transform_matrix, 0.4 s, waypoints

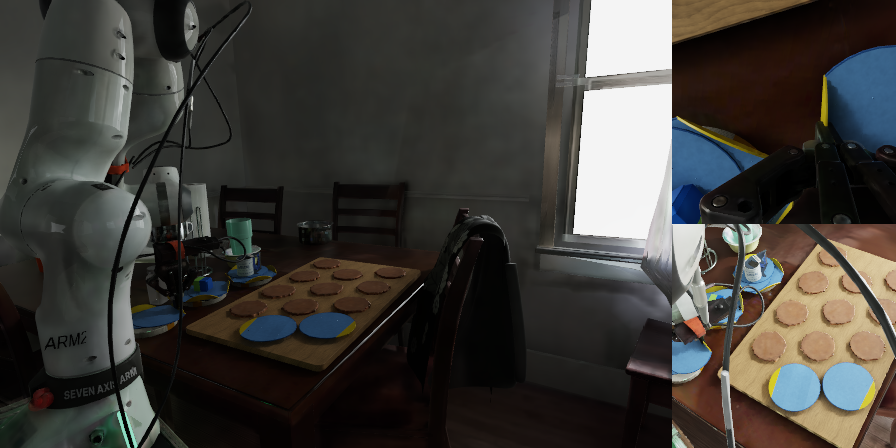R 270 362 35, 0 0 -100, -100 1 0, 2. Camera -123 -622 437, 69 69 -21, 70 -71 -4
matrix: -0.008 -1.000 0.001 0.270 -1.000 0.008 -0.001 0.362 0.001 -0.001 -1.000 0.035; gripper: 0.002

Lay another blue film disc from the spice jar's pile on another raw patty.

matrix: -0.012 -1.000 -0.004 0.270 -1.000 0.012 0.001 0.361 -0.001 0.004 -1.000 0.113; gripper: 0.000
